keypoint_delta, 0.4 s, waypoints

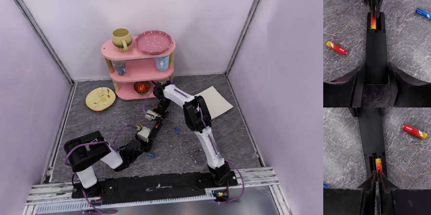R -28 888 506, -36 79 -49, -81 -1 59, 3. L -79 900 415, 46 32 82, 87 0 -49, 38. Camera 925, -1 82 57, 100 1 0

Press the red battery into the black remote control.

R500501500501506507494504512 L501499501466507515532506479
